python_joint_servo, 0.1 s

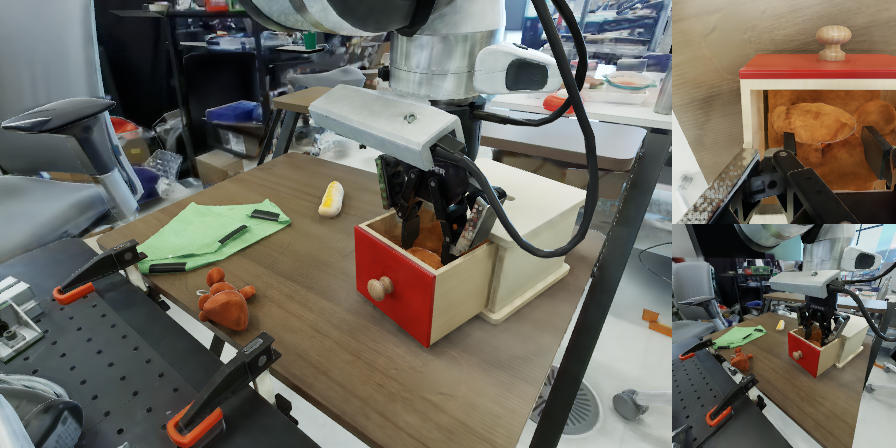R joints -20 29 2 -122 -4 152 -4, 549 -167 73, 0 0 -100, 17 98 0, 53. Camera 233 -353 325, 60 62 -51, 69 -72 -5
arm.servo_j([-0.346, 0.503, 0.043, -2.124, -0.064, 2.644, -0.077])
arm.gripper.move(0.053)

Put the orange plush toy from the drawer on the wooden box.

arm.servo_j([-0.344, 0.501, 0.041, -2.125, -0.063, 2.643, -0.070])
arm.gripper.move(0.014)
